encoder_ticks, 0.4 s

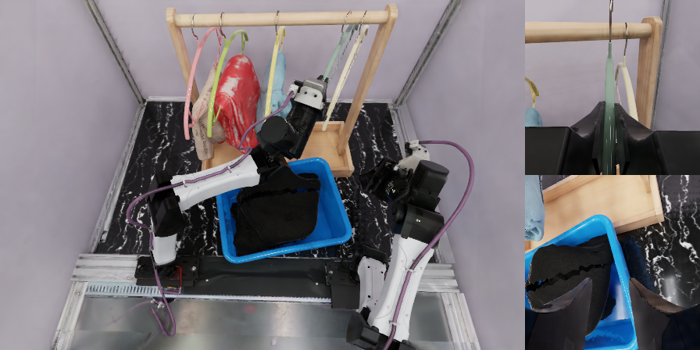R joints -21 37 58 -55 -28 12, 199 -288 285, 85 17 -50, -6 -91 -42, 40. L joints -63 109 102 39 -34 19, 339 -138 497, 81 -38 45, -42 -91 -1, 11. Camera -194 -18 972, 50 3 -87, 3 -100 -1
1808,2473,2711,1418,1732,2181,40,1326,3289,3208,2492,1663,2269,11

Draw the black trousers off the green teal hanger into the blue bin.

1808,2472,2711,1418,1733,2181,40,1351,3351,3311,2435,1682,2234,0
